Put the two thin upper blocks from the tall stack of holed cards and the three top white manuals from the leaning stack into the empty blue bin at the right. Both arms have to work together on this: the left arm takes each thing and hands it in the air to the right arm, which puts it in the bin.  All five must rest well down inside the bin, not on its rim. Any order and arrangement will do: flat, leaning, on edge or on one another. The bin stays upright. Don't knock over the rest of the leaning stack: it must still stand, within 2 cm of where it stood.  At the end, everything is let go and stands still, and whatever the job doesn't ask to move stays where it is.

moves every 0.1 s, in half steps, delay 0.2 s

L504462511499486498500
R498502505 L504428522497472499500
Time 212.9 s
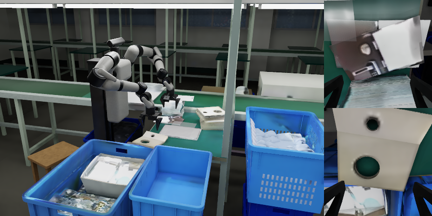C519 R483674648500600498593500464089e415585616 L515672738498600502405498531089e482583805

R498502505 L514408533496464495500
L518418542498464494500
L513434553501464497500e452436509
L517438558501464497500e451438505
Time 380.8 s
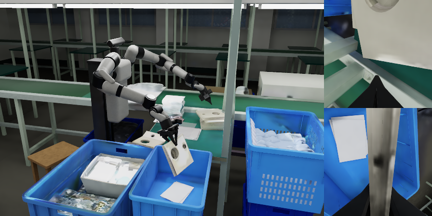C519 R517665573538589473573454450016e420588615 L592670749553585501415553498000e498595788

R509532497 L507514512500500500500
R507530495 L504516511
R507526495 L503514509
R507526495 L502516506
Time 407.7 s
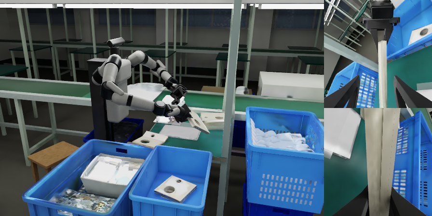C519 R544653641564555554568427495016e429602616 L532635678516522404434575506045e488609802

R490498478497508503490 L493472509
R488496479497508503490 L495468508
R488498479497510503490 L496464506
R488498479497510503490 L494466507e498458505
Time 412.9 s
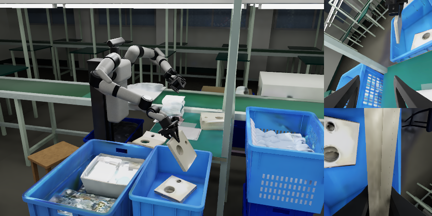C519 R521662573552582476575443466016e417588614 L530622683517521404434575505045e486586803

R508530499
R510530498
R508528499
R509528501
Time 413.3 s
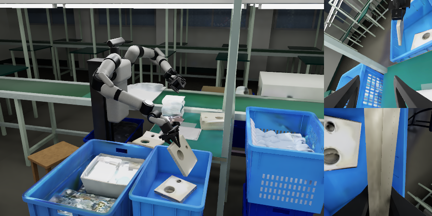C519 R522668573552582476575443465016e420592614 L530622683517521404434575505045e486586803

R509530501
R510530498
R508532499
R508532499
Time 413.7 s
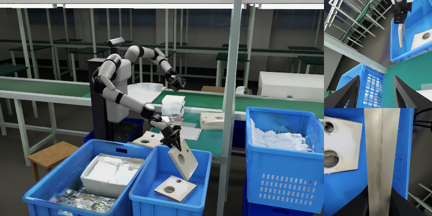C519 R523673572552582476575443465016e422596615 L530622683517521404434575505045e486586803

R509532501
R509532501
R509530501
R509530501
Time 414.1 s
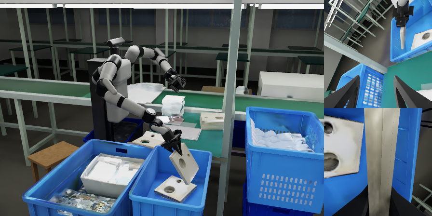C519 R525679572552582476575443465016e425600615 L530622683517521404434575505045e486586803

R509530501
R509532501
R509534501
R509534501 Le500490496
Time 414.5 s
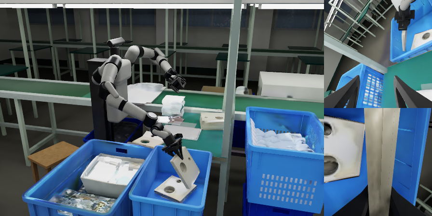C519 R526684571552582476575443466016e427604616 L530622683517521404434575505045e486586803

R510532503 Le500490496
R510532503 L502496499
R507524502
R504526505
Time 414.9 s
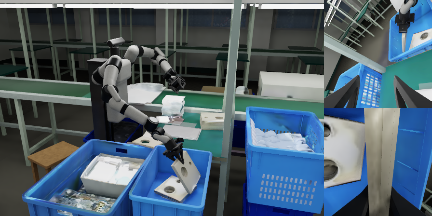C519 R527690570552582476575443466016e430609617 L529623683516522404434575506045e486585802

R504530505
R503534503
R502530506
R495526508501498502523
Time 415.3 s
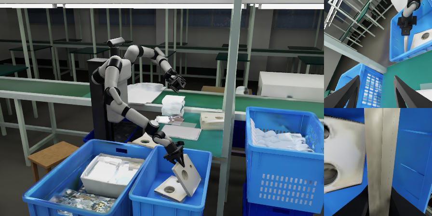C519 R528695570552582476574443466016e432612619 L530623683516522404434575505045e486585802

R491524510501498504523
R486528509502498506520
R485528512502498506500
R486530514502498506518
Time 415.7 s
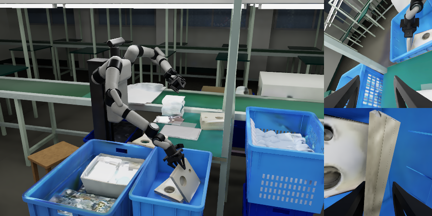C519 R527698570551583476575444466037e433614619 L530622682516521404434575505045e486585802

R480536514503500508518
R475540513503500509512
R479536512503498508500
R477540513503498509518
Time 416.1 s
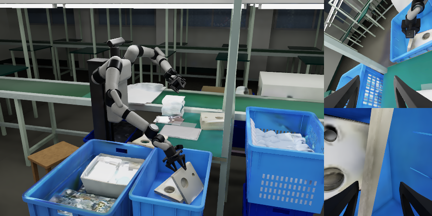C519 R526701571550583477576445465054e434615620 L530622683517521404434575505045e486585802

R476542515503498509518
R475544520505498509511
R479538518505498509500
R476538515503498509518
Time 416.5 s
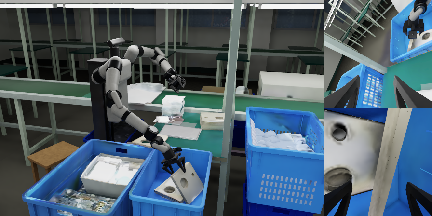C519 R523705572547585478577448464072e434616620 L530622683516521404434575505045e486585802

R476538515503498509518
R475542518503498509511
R477540519503498509500
R481518518503498508500
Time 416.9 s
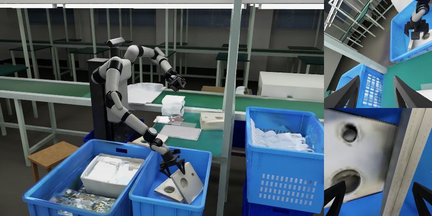C519 R521709573544587479579451463088e433617620 L530622683517521404434575505045e486585802

R482496515
R484484514
R482482509
R482480504
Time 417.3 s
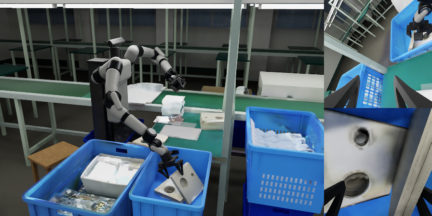C519 R519709576543588481580453463089e432616620 L530622683517521404434575505045e486585802

R483482506
R485482506501500504494
R486482507501500504494
R486480507
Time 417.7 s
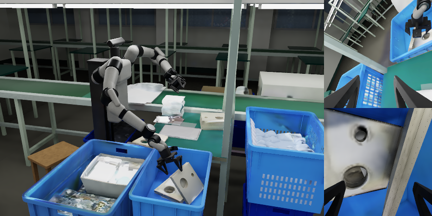C519 R517704576543588480580453463088e429612618 L530622683517521404434575505045e486585802

R486480509
R486480507
R486482507
R486482507
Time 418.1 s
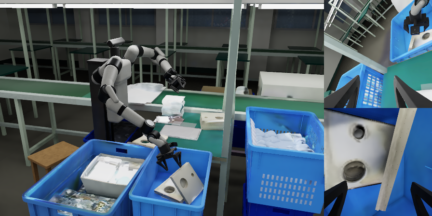C519 R517697576543588480580453464083e426607616 L530622683517521404434575505045e486585802

R488492507
R488492507503500503493
R486488509503500503493
R486482509
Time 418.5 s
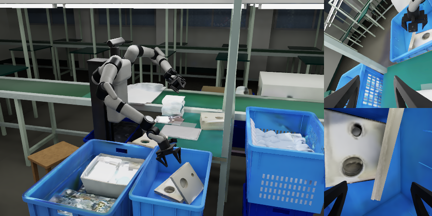C519 R516693576543588480580453463081e424603615 L530622683517521404434575505045e486585802

R488480507
R488482507
R486482507
R486482509
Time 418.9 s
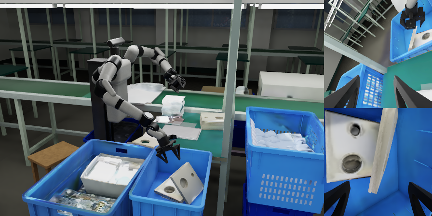C519 R516687576543588480580452464076e422599615 L530622683517521404434575505045e486585802

R488486507
R488490507501500504494
R486494509501500504494
R486496509
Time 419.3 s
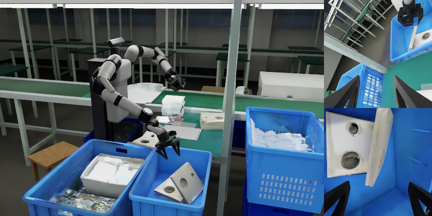C519 R515681576543588480580452464074e420595614 L530622683517521404434575505045e486585802

R488496507
R488496507
R488498509
R488500509
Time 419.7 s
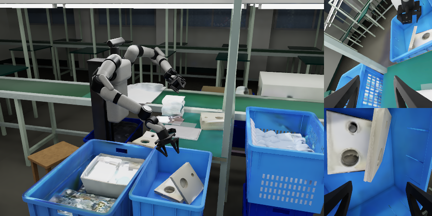C519 R515678577543588480580452464070e419593614 L530622683517521404434575505045e486585802

R488502509
R488504509
R488504509
R488504509
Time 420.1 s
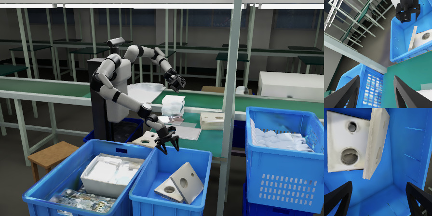C519 R514675577543588480580452464070e418591614 L530622683517521404434575505045e486585802

R488504509
R488504509
R488504509
R488504509
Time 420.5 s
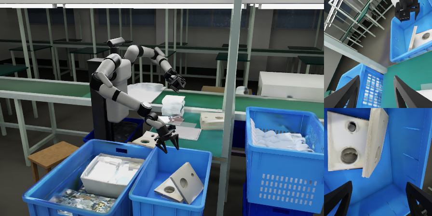C519 R514674577544588480580452464070e417590614 L530622683517521404434575505045e486585802

R488504509
R488504509
R488504509
R488508509
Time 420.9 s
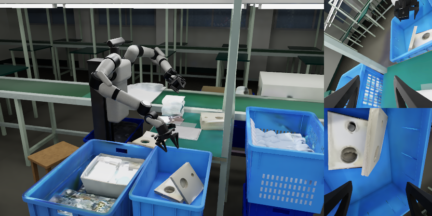C519 R514671577544588480580452464070e416589614 L530622683517521404434575505045e486585802

R490512508
R490516508
R490516508
R490516508
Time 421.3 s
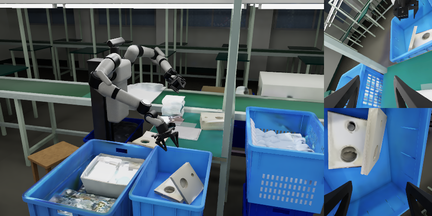C519 R514670577543588480580452464070e416588614 L530622683517521404434575505045e486585802

R490516508
R492512507
R495506504
R497504503
hold
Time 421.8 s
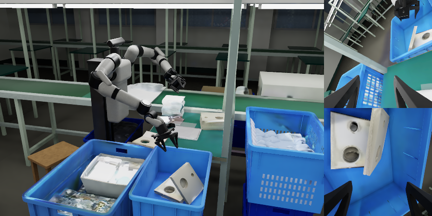C519 R513672578542588480581453464070e416588614 L530622683517521404434575505045e486585802

hold
hold
hold
hold
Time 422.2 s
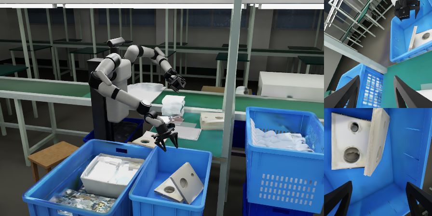C519 R513672578542588480581453464070e416588614 L530622683517521404434575505045e486585802

hold
hold
hold
hold
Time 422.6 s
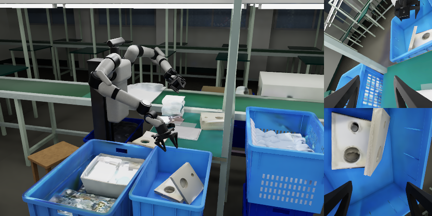C519 R513672578542589481581453464070e416588614 L530622683517521404434575505045e486585802

hold
hold
hold
hold
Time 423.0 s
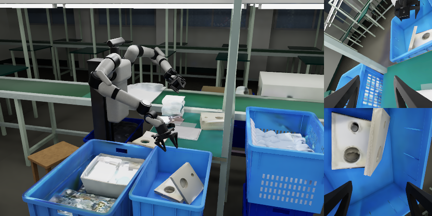C519 R513672578542589481581453464070e416588614 L530622683517521404434575505045e486585802

hold
hold
hold
hold
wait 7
done
